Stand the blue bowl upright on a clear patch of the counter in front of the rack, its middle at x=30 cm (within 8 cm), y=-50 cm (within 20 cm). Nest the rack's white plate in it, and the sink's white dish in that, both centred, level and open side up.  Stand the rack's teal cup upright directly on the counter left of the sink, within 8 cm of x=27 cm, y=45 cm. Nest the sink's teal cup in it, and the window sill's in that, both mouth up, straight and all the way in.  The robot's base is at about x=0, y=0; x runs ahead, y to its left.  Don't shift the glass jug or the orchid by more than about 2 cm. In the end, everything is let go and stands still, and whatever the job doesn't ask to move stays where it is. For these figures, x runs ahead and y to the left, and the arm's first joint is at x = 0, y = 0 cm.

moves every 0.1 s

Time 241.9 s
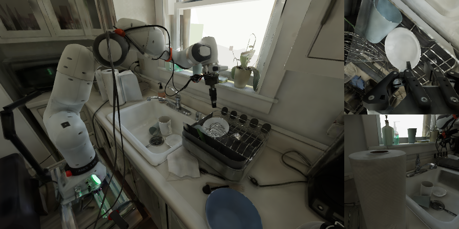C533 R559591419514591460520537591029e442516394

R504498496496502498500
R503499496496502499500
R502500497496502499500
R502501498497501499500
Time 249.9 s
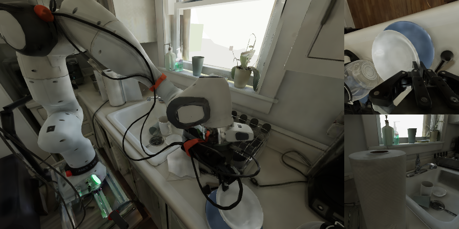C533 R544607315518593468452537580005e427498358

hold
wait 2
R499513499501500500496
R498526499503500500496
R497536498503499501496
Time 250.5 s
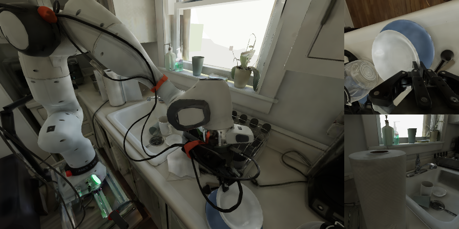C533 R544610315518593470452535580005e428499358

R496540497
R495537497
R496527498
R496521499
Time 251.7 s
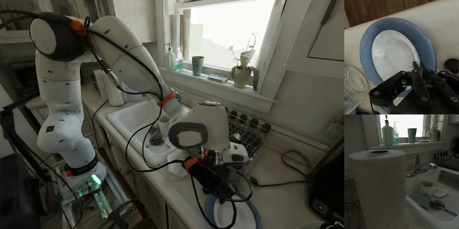C533 R545626314517594469451535580005e438504362

R495507502
R495505502
R495503502
R495503502502500500514
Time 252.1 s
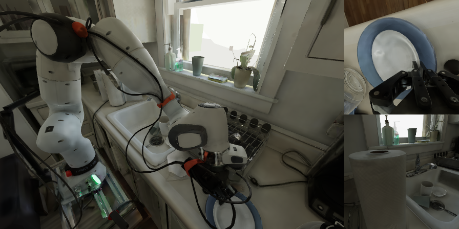C533 R544628314517594470451535580006e439504361

R496501502502500500514
R497499502502500500512
R497498503
R497498502
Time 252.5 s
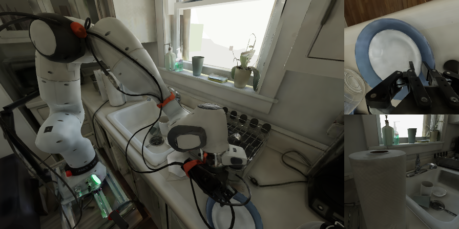C533 R544628314518594471451534581019e439504361

R497499502
R497500501
R498501501
R498502501
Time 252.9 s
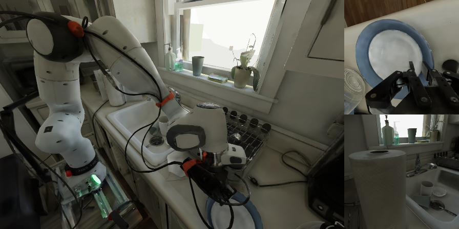C533 R543627314518594472451533581019e437503360

R499502500
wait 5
R498474504
R495446507
R492430513499499500510
R489423516498499499510
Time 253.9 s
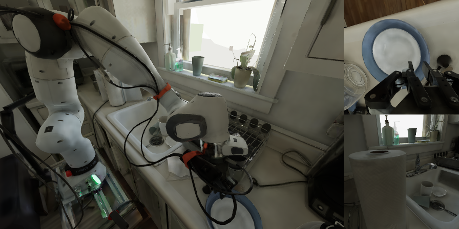C533 R543617317517595473449532580026e431500359

R479445525498498498507
R471471532498497497500
R458498548497495497500
R448515560497493497500
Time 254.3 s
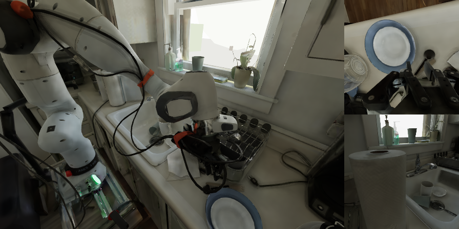C533 R535607327520594472445534576029e416495355

R445518569497491495500
R446516572499489494500
R447514571499489493500
R449513569500489492500
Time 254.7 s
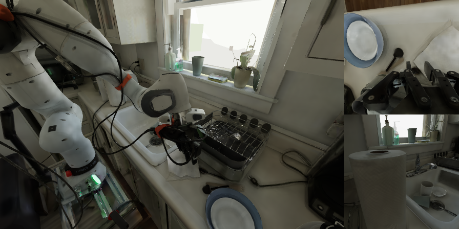C533 R521613345523593471438537569029e405494352

R452514568500489492500
R455517568500489493500
R458520569500489493500
R462522570500489493500
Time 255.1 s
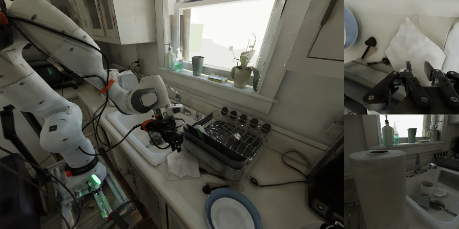C533 R505620368532591474431541559029e396493351

R468525572500489493500
R472527573501488493500
R478529575501488493500
R482533576501488494500
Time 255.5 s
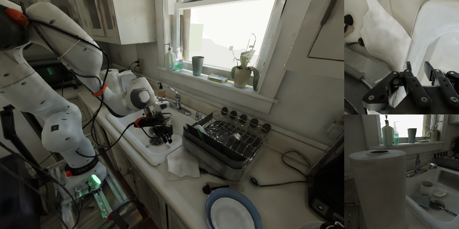C533 R495627389541589477426546548029e397493356

R486537578502488495500
R490541580502487495500
R494543581502486495500
R496545583502486495500
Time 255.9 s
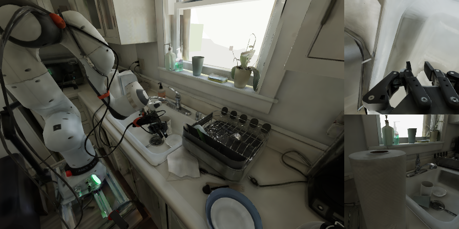C533 R489636409548586483422551536029e407494366

R495547585502485495500
R494549585502485494500
R493550583501485493500
R492551581500485492500
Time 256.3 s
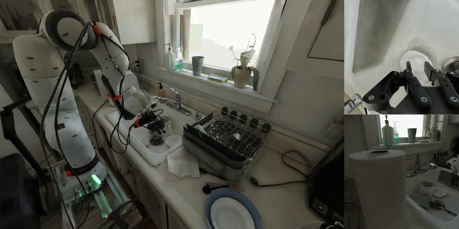C533 R484648431555583492420555523029e420499380

R496551568499485491500
R499550556499486490500
R504538533499490493500
R507527517500495495500
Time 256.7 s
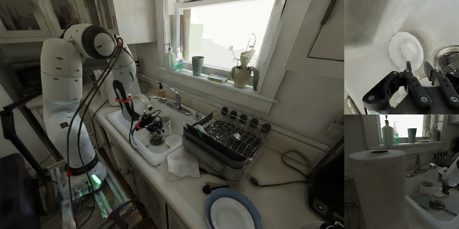C533 R482658444562579497422562511029e427506392

R508515509502498497500
R508507506503499498500
R506504506503500498500
R505504505
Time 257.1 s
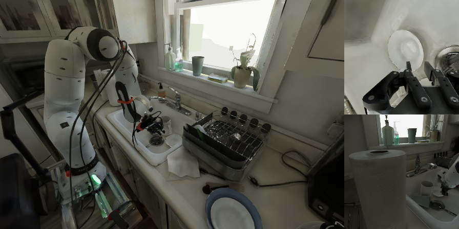C533 R483661445563578498423563509029e429509394

R505504504
R504504504
R503505503
R502505503
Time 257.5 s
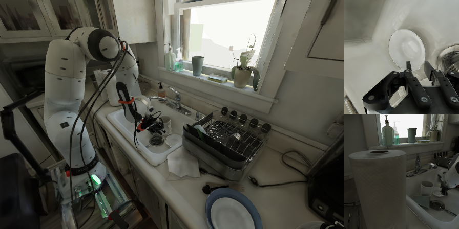C533 R484661445564577499424564510029e430509395

R500504503
R499502502
hold
hold
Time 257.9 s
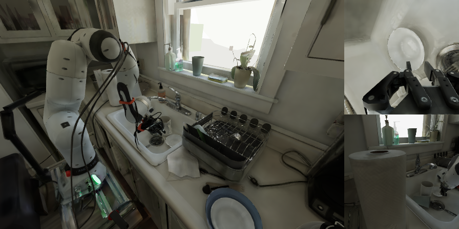C533 R484662446564577499424564511029e430510396

hold
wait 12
R499518500499498500500
R498538500499497500500
R501547499499497501500
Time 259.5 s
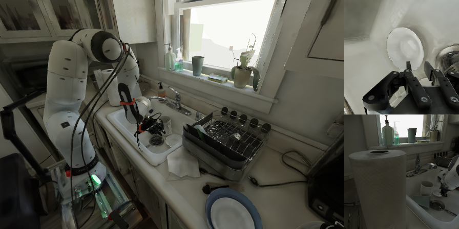C533 R484665446564577501424564508029e431511397

R506551500
R517548502
R526544505
R522534505
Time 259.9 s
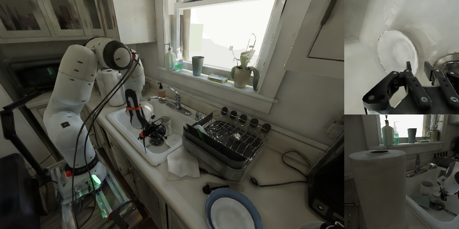C533 R487676445564577501423564506029e437518403

R515525504
R507517503
R503512503
R501509503
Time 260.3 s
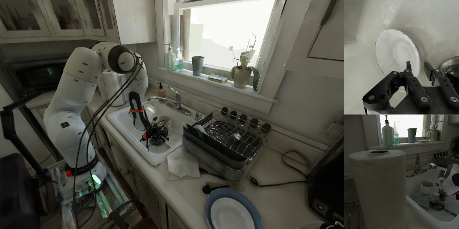C533 R490679446564577501423564507029e440522404

R501508502
R500507501
R500504500
R499502500500500500471
